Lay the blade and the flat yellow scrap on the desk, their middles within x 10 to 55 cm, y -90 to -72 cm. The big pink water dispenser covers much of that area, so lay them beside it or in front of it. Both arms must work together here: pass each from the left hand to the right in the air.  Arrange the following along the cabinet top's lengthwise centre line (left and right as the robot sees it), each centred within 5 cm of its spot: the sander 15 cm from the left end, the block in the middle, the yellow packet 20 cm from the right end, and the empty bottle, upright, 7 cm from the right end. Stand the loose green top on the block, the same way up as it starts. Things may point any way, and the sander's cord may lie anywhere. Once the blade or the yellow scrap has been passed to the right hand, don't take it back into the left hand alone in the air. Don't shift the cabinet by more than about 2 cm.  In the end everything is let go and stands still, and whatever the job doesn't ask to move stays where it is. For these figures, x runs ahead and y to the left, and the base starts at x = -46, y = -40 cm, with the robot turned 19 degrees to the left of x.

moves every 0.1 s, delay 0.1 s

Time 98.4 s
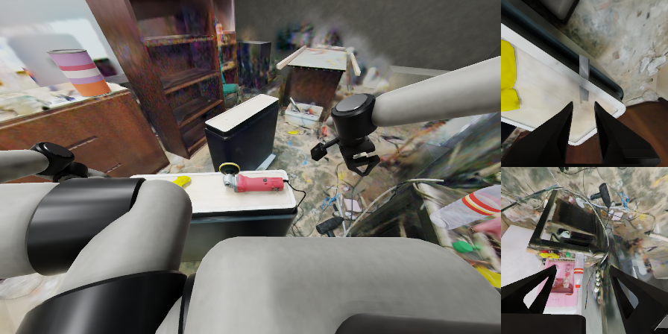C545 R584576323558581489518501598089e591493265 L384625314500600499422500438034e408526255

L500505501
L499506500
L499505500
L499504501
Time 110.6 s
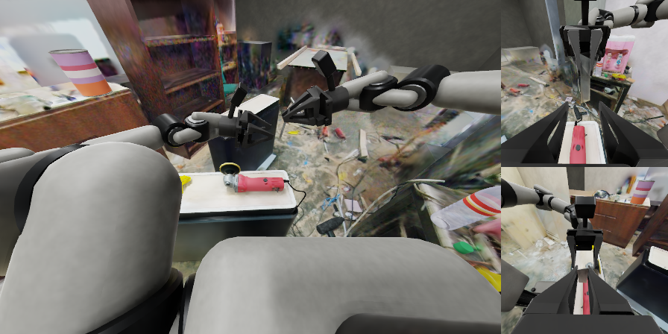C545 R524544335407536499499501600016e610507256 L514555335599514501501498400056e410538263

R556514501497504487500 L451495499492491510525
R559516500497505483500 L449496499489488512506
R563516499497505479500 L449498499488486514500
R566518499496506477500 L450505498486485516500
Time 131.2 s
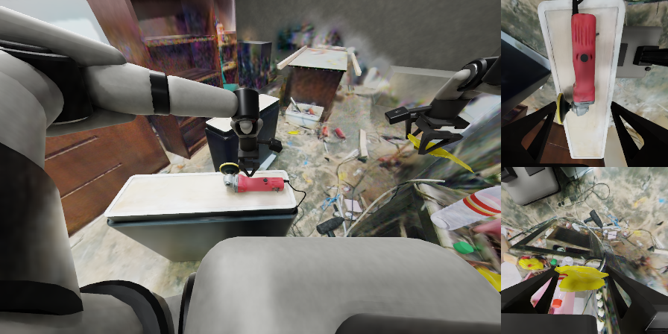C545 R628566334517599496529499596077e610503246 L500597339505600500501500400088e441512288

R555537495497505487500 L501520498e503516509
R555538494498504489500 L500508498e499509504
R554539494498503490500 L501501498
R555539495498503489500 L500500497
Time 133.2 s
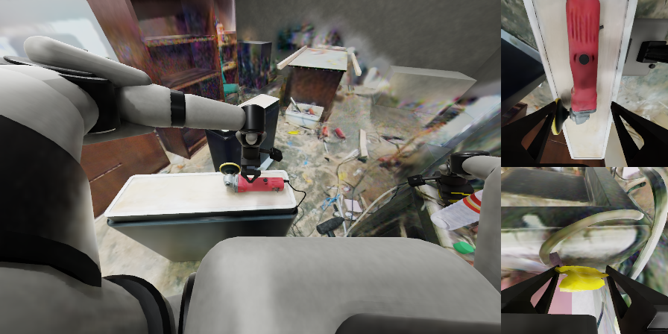C545 R699620322553583482545491589077e611540276 L500606340500600500501500400088e443518292

R499500502
R499500503
R499499503
R499500502
hold
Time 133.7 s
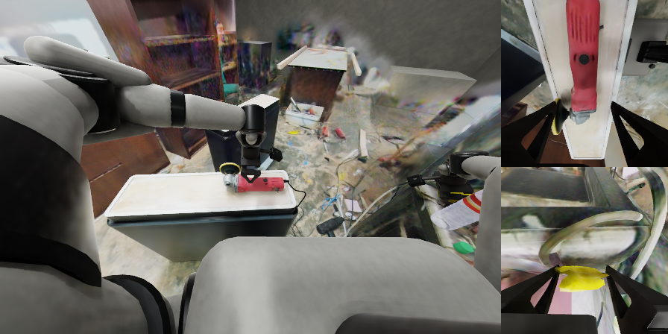C545 R699620322553583482544491589077e611540276 L500606340500600500501500400088e443518292

hold
R499499501500500499514
R500499500500500499513
R500500499500501500510
R501498500
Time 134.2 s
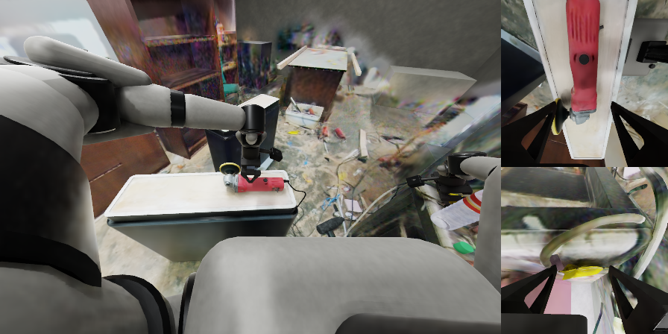C545 R698621322554583482543491590088e611540276 L500606340500600500501500400088e443518292

hold
hold
hold
hold
hold
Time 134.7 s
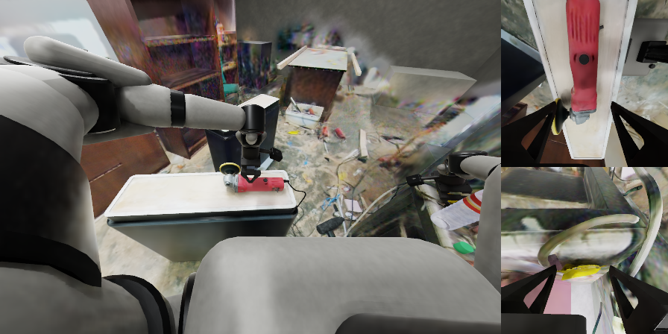C545 R698620323553583483544490589088e611540276 L500606340500600500501500400088e443518292

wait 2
R497496500 L500505500
R495492501 L500511499
R493489504 L501515500
R495485504 L501516501500499499500
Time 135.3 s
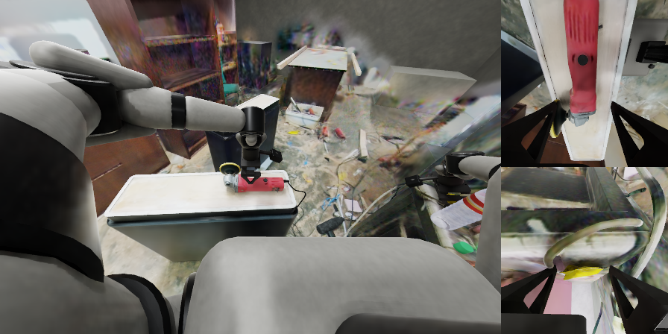C545 R697621322554582481543492590088e611540275 L501607339500600499501499400088e443518292

R497488501 L500513502
R496488501 L499512503
R494488502 L500513503
R493487503 L501515502
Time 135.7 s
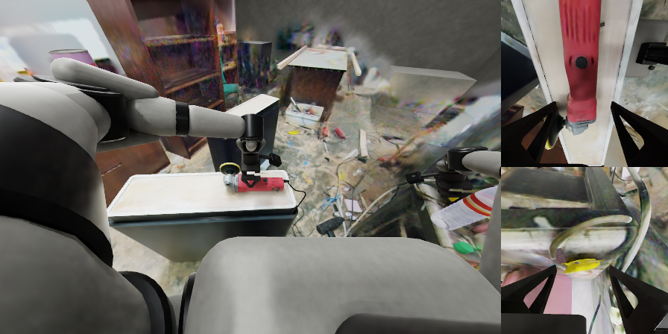C545 R695616324554582482543491590088e612535273 L501613339501600498501498400088e443523294

R494487502 L500514502
R497491500 L500509502
R497491500 L500508502
R495492500 L500508503
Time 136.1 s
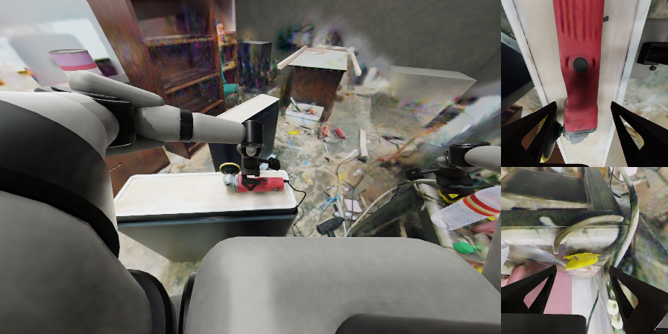C545 R693612325554582482543491590088e612532271 L501617338500600498502498400088e444526295

R494491502 L501509502
R495490501 L501508502
R496491500 L501507502
R497492500 L500507503
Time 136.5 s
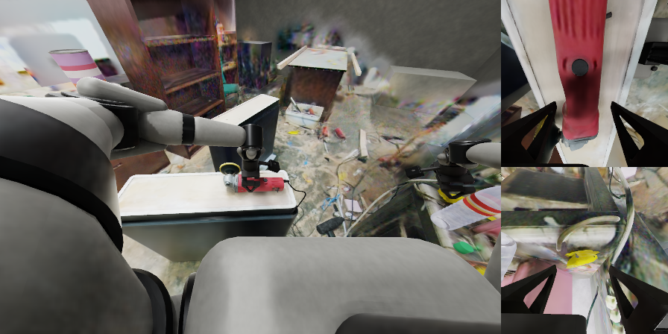C545 R691610325554582482543491590088e613530270 L501620338500600498502498400088e444527295

R497494500 L500506503
R497495499 L501505503
R497495499 L501505502
R497494500 L501505502
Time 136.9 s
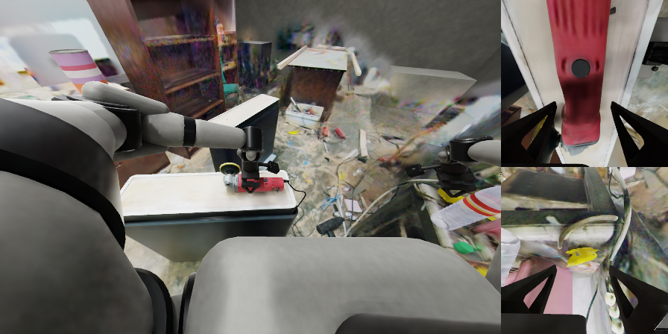C545 R690608326554582482543491590088e613528269 L500622339500600498502498400088e444529296

R496494500 L500506502
R496495500 L501505503
R496495499 L501505503
R497494499 L501505503
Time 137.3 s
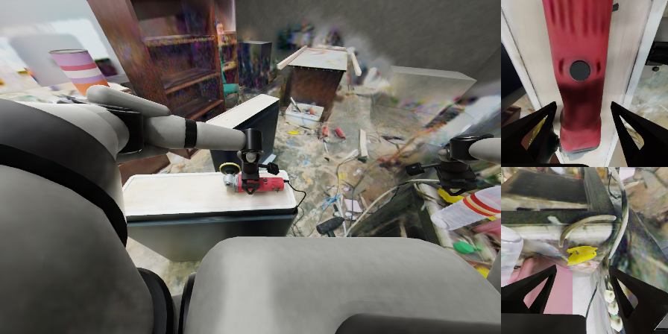C545 R689606326554582482543491590088e613527269 L500623339500600498502498400088e444530296

R497494500 L500506502
R497494500 L500506502
R496495499 L501506502
R497496499 L501504503
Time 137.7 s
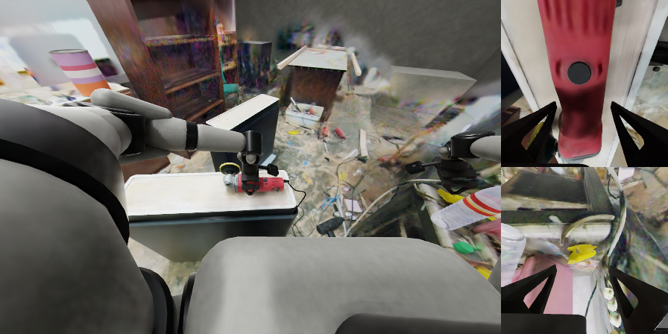C545 R688605326554582482543491590088e613526268 L500625339500600498502498400088e444531296

R499497499 L501502502
R499498498 L501501502
R499499498 L501500502501500500460
R499499498 L501500502501500500460
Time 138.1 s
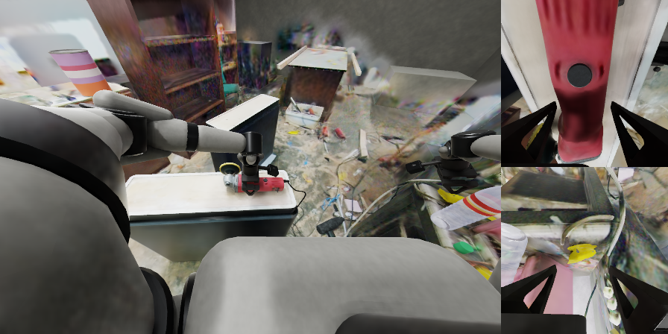C545 R688604326554582482543491590088e613526268 L500626339500600498502498400088e444531296

L500501502501500500460
L500501501500500500460
L500501500500500500460
L500501500500500500460
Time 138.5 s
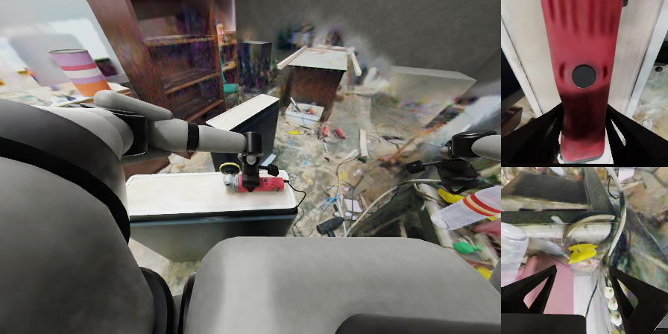C545 R688604326554583482544491589088e613525267 L501626339500600500502500400060e445531297

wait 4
L500494500
L500489500
L499484500
L500482500
L501478502
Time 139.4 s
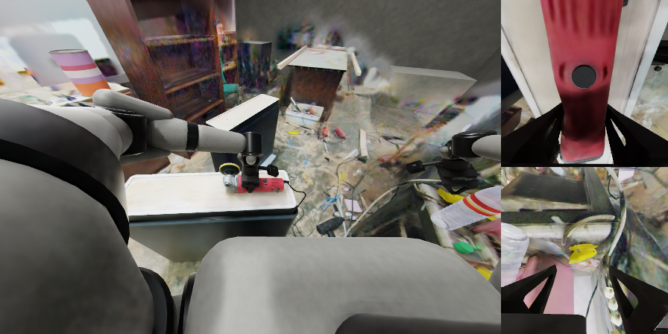C545 R688604326554583482544491589088e613525267 L500626338500600498501498400060e444531296

L503473506
L503469509503500499490
L502469512504500500490
L502475513504500500490
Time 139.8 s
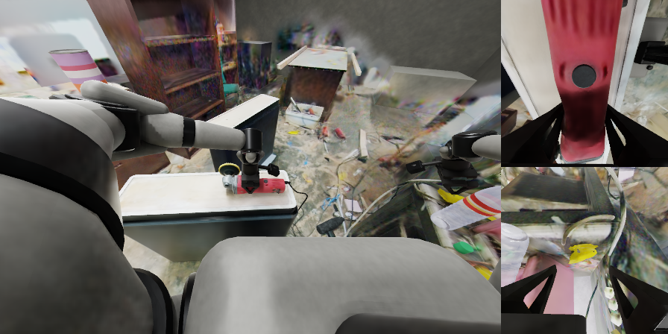C545 R688604326554583482544491589088e613525267 L500622335500600494501494400060e444528295

L503481512504500499490
L503484510504500499490
L504484510504500499490
L505484510504500499490
